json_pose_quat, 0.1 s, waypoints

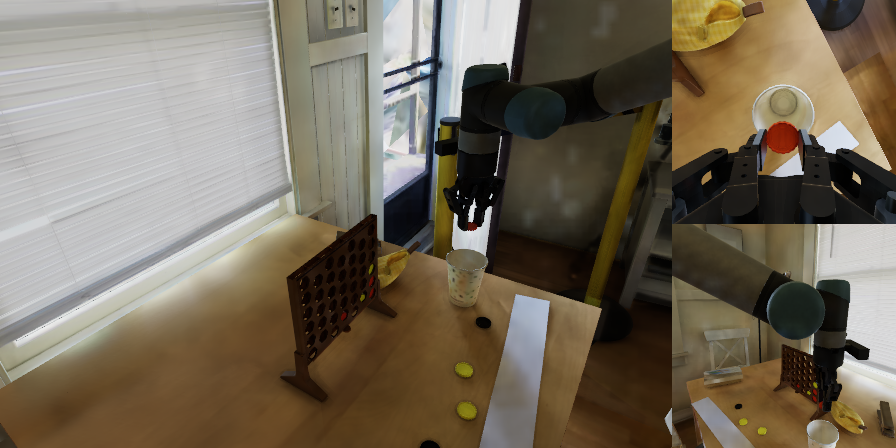R 535 -321 209, 0 0 -100, -65 -76 0, 28. Camera 402 486 633, 43 -77 -47, -88 -46 -6
{"arm": {"position": [0.535, -0.321, 0.209], "rotation": [0.001, 0.938, -0.347, -0.002], "gripper": 0.028}}

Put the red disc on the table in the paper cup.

{"arm": {"position": [0.535, -0.321, 0.189], "rotation": [0.005, 0.938, -0.347, 0.002], "gripper": 0.000}}
